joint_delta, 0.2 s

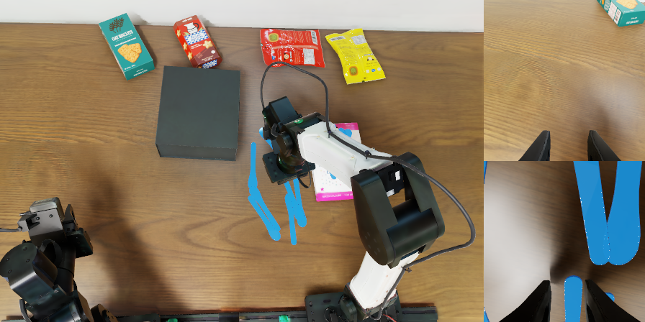R joints 19 109 65 -45 0 7, 311 -147 19, 1 0 -100, 23 -97 0, 23. L joints 26 24 12 -17 18 8, 234 310 141, 88 10 -46, 12 -99 1, 25. Camera 31 45 924, 33 -10 -94, -11 -99 7

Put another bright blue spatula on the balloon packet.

R498522500500501498496 L500500500500500500501
